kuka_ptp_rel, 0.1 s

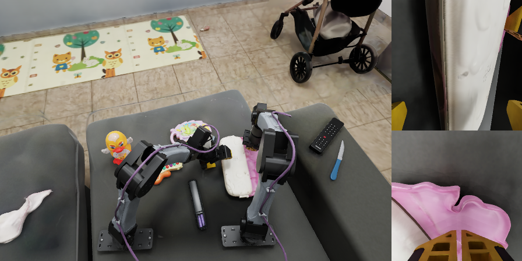R joints -11 117 82 -56 1 9, 365 -300 37, -1 -1 -100, -34 -94 2, 0. L joints -41 118 68 -3 34 -56, 300 -154 49, 1 -76 -65, 4 -65 76, 90. Camera -109 -17 935, 54 -3 -84, -3 -100 1

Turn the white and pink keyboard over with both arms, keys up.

R: PTP_REL {A1 0.01, A2 -0.02, A3 -0.05, A4 0.02, A5 0.00, A6 0.00}
L: GRIP(89.8)
